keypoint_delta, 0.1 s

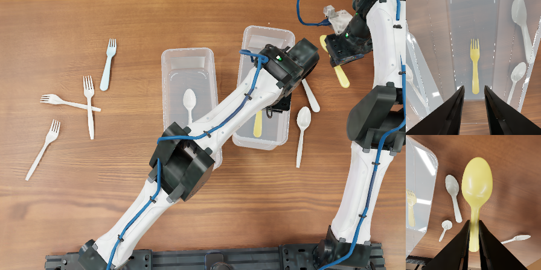R 361 794 446, 0 100 -3, 95 1 31, 13. L 170 812 340, 4 98 18, 99 -2 -15, 34. Camera 899, 3 95 30, 100 -3 0

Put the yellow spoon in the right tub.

R491449490513500531487499522 L491443492521490519513498519
